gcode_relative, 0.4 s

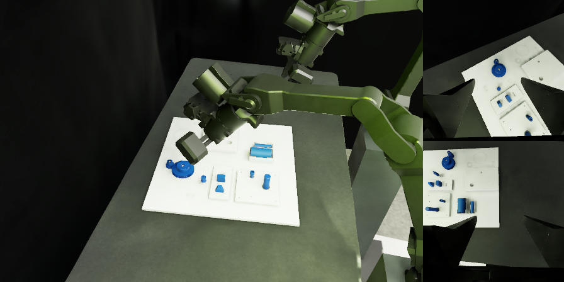R 336 -215 170, 43 5 -90, 10 -99 0, 86. L 519 83 150, 56 -24 -79, -41 -91 -1, 86. Camera 346 694 693, 17 -74 -65, -97 -23 0

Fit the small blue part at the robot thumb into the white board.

T2 G91 G1 X-11.4 Y5.6 Z3.4 A0.3 B0.7 C0.0 S86.0
